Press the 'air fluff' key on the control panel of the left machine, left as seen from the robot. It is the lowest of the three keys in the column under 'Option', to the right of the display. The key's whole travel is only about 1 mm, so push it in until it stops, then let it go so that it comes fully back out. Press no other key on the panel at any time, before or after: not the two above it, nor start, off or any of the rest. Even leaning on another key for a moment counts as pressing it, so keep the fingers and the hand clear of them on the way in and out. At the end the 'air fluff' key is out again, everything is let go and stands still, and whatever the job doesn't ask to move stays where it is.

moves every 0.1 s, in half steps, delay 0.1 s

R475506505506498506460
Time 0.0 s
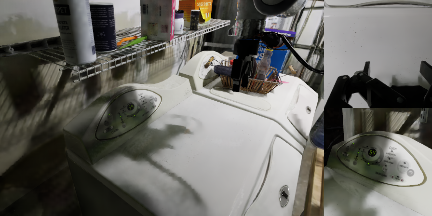C531 R572576405504598479439485422088e657471347

R450512509510498512460
R423520513516496517460
R408526512516494520460
R404528510516494520460
R401530511516496520460
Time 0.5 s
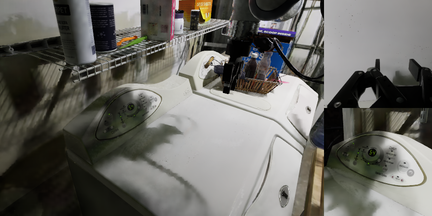C531 R561578408496599487442487419051e655471349

R400528513516496522460
R402526514516496522464
R402524514516496522473
R399524514517496523483
R399522514516496522492
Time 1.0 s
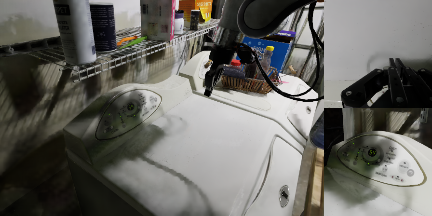C531 R544582411483599499447490416004e647472352

R397522515516496522500
R396524517516496522500
R396524517516496522500
R395524519518496521500
R395524519518496521500
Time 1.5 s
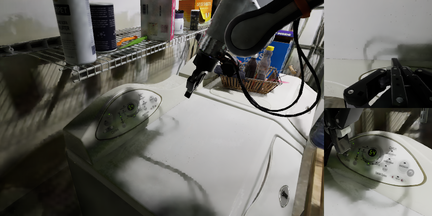C531 R527586414469595509451492413000e638474356

R396524521518496521500
R397524520518496521500
R403524521517496518500
R413522519514496516500
R425518517513498514500
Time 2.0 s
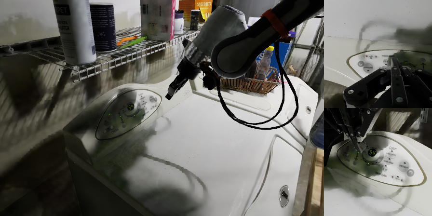C531 R510590416456588518455496411000e627479361

R444512516510500510500
R454508514509500509500
R459504512507500508500
R464502512506500506500
R469504511506500506500
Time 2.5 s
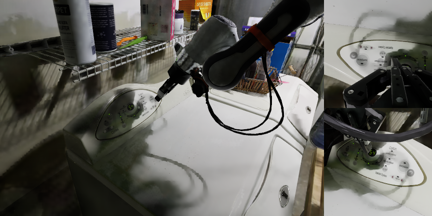C531 R501593418451584522457498410000e620483363

R470504509506500506500
R470506509506500506500
R473506508506500506500
R476504507504500505500
R482504508
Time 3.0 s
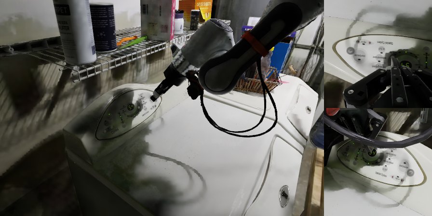C531 R497593419448582524457499410000e617485364

R487502507
R490500506
R493498505
R493498505
R494498503
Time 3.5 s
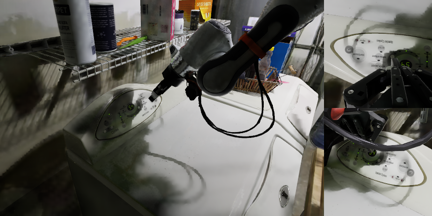C531 R496594419447582524457499410000e616486364

R495500504
R496502503
hold
hold
hold
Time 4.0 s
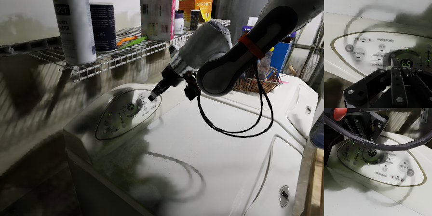C531 R495594420447581525457500410000e615486365

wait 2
R505526503
R508554506
R508554506
R506562510
R504558514
R502540513
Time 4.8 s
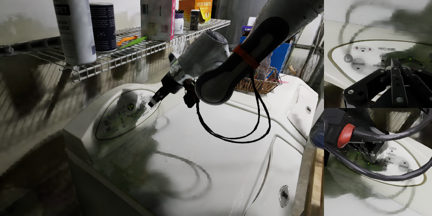C531 R495602420447581525457500410000e612489366

R493534517
R486526518
R485518515
R484516514
R484512514
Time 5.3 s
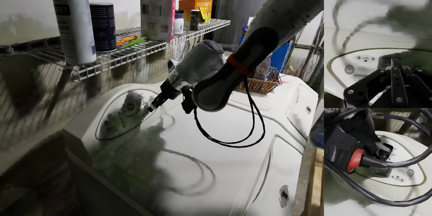C531 R495608423448581526456500410000e608493368

R487508511
R488506510
R488506510
R489508508
R489508508
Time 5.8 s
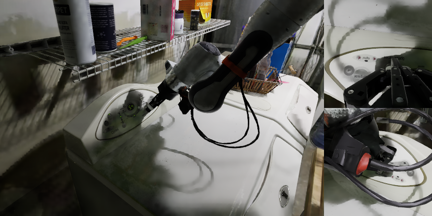C531 R492609425447581526456500410000e606495370

R488510510
R488510510
R491508509
R494506506
R494506506
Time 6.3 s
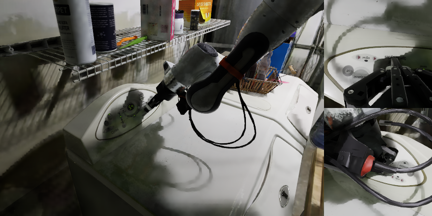C531 R491610425447581526456500410000e605496370

R494506506
R494506506
R494506506
R494506506
R494506506
R494506506
R494506506
R494506506
R494506506
R494506506
R506498497
R517490489
R533476477
R551462464
R562440456501496498540
R569422451499496497540
R566416456499498497540
R563416463499498497540
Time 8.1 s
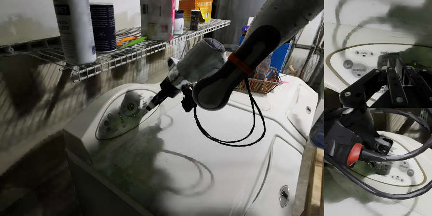C531 R494605422446580526457500410013e609492368

R555444473498498495540
R548470478498500492540
R539490482498500492540
R533500486498500492539
R527502487497500494530
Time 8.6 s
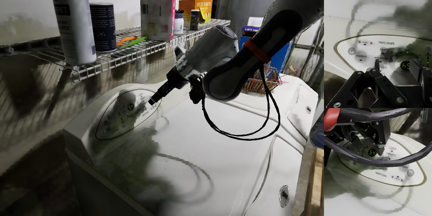C531 R498595419445579526457500410062e617485364

R526500489497500494522
R523496492497500494513
R517494493
R511494497
R505496498
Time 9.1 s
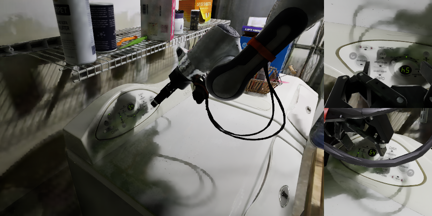C531 R502595418447581525457500410088e618484363

R500502500
R496504503
R495504502
R495504502
R495504502
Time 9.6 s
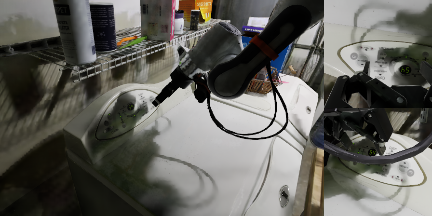C531 R503594417448581525457500410088e620483362

R495504502
R495502502
R494502503
R494502503
R494502503
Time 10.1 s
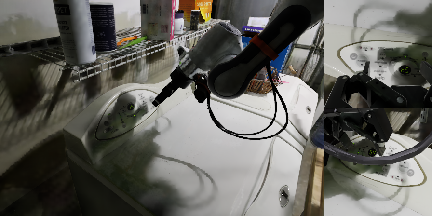C531 R502594417448581525457500410088e620483363

R494502503
R494500503
R494498503
R496498503
hold
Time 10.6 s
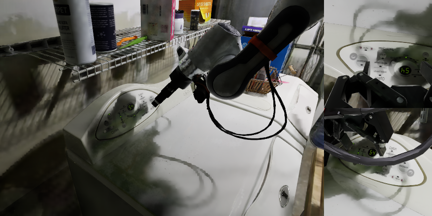C531 R502595417448581525457500410088e619483363

hold
hold
hold
hold
hold
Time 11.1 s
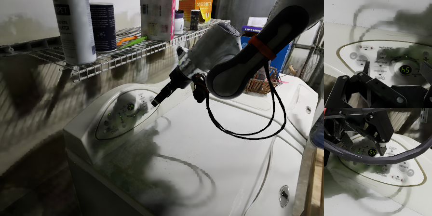C531 R502595418447581525457500410088e619483363

done
